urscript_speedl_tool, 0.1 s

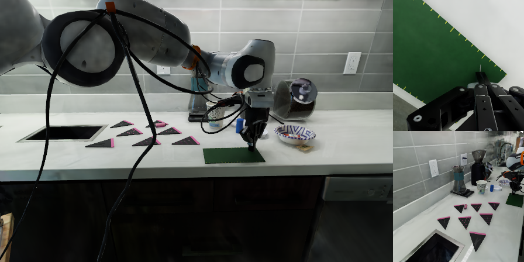R 195 335 666, 2 100 2, 73 -3 68, 1. Camera 351, 0 38 93, 100 0 0

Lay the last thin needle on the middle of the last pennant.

speedl(in_tool([0.088, -0.068, -0.085, -0.01, 0.00, -0.30]), a=5)
rq_move(255)
